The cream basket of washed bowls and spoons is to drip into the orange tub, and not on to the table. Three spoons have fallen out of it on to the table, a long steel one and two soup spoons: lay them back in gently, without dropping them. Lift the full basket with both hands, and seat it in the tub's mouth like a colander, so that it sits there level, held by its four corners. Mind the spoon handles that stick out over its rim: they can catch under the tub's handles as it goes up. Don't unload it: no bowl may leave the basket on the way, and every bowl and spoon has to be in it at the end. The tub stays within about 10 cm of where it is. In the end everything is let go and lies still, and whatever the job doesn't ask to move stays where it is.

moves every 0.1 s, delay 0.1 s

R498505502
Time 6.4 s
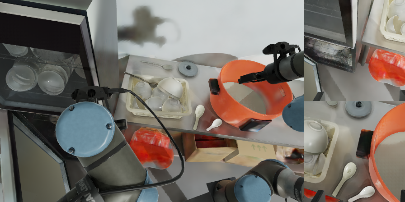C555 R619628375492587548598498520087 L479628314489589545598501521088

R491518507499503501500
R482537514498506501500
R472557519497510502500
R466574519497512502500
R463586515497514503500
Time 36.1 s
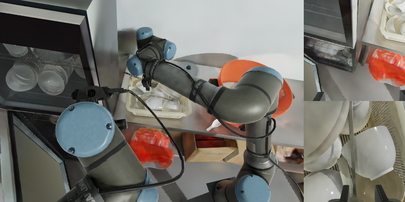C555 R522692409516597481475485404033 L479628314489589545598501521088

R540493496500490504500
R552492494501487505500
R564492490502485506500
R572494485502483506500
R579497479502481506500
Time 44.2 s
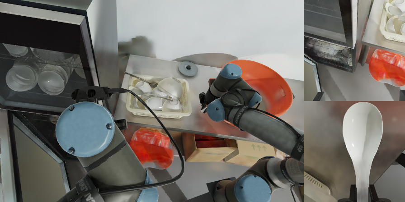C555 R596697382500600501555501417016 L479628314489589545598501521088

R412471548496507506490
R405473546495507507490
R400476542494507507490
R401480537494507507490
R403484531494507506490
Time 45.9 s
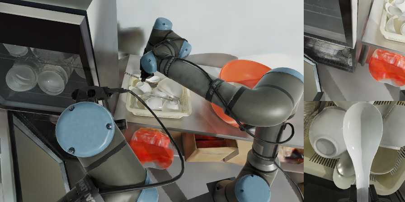C555 R512679412480597486537494407016 L479628314489589545598501521088

R500518500
R500518500
R500517500
R500517500
R500517500
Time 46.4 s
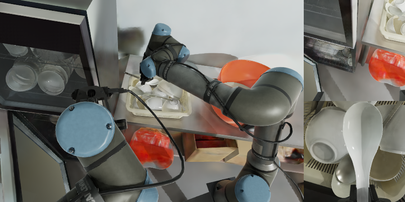C555 R512686412480597486537494407016 L479628314489589545598501521088

R500517500
R500517500
R500517500
R500518500
R500518500
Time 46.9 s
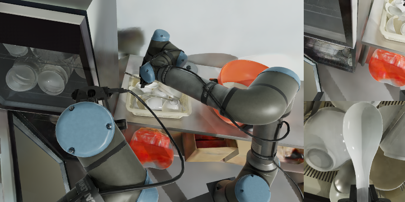C555 R512694412480597486537494407016 L479628314489589545598501521088

R500518500
R500517500
R500517500
R500517500
R500512500
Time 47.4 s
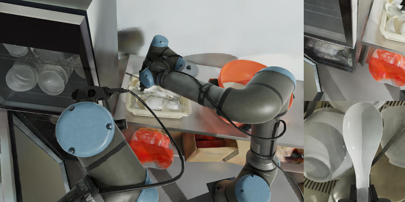C555 R512701412480597486537494407016 L479628314489589545598501521088

R500510500
R500509500
R500511500
R500510500
R501506500500500499514
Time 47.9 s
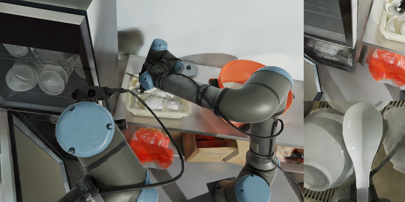C555 R511706412480597486537494407016 L479628314489589545598501521088

R501502499500500499513
R501500500500500500513
hold
R501494501
R504488502
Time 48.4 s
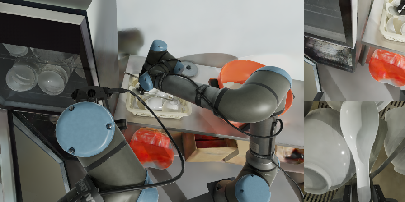C555 R512707412481597486537494407029 L479628314489589545598501521088

R505484503
R505483504501500500516
R504483504501500500516
R504482505500500500515
R503488503
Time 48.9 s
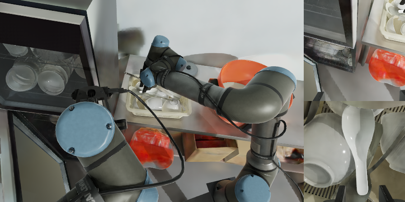C555 R513700413481597486537494407044 L479628314489589545598501521088

R502494502
hold
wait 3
R508500521498508502500
R530503567494524507500
R555507609489539511500
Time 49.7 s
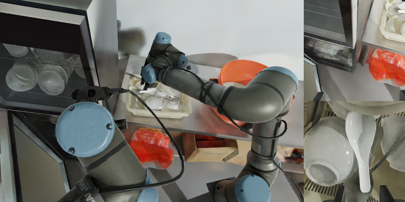C555 R516698418478597485531493405044 L479628314489589545598501521088

R559509601490536511500
R535506554494520506500
R510503513498505501500
hold
hold
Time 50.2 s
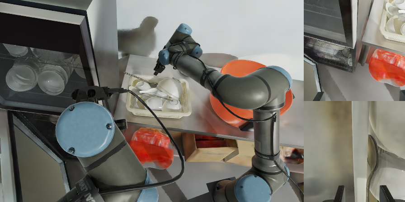C555 R532700447463592487497484401044 L479628314489589545598501521088

R500503500
R500503500
hold
hold
hold
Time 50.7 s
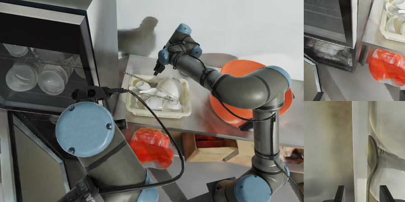C555 R532700447464592486497484401044 L479628314489589545598501521088

hold
L501501501
L502505506500498498500
L505511512500496495500
L510517518499493492500
L515522521499492491500
L521526523498490490500
L525529523498490490500
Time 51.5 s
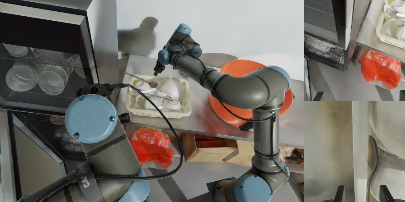C555 R532700447464592486497484401044 L483634321494590544595492530088

L529530522497490491500
L530530519498491492500
L529527514498492493500
L525522510498493494500
L516514506498496497500
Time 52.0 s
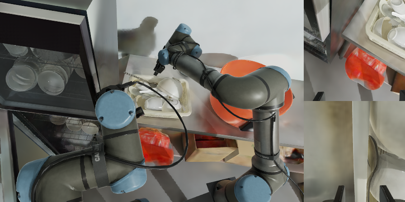C555 R532700447464592486497484401044 L496647330500591541588481543088

L507507503
L501502500
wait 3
L501501502500499499500
L503504510501497497500
L507509521501494494500
